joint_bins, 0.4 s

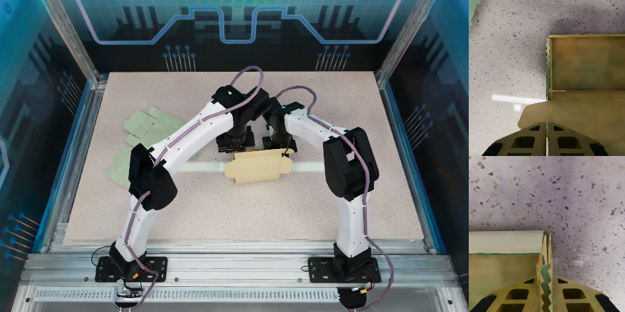R joints 26 119 88 -57 1 20, 359 -130 33, 5 1 -100, 12 -99 0, 6. L joints -46 123 126 -88 -6 -52, 309 11 164, 14 3 -99, 11 -99 -1, 2. Camera -167 7 946, 50 0 -86, 0 -100 0

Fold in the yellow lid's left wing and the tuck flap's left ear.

128 128 128 128 128 128 0 128 126 125 130 127 127 54
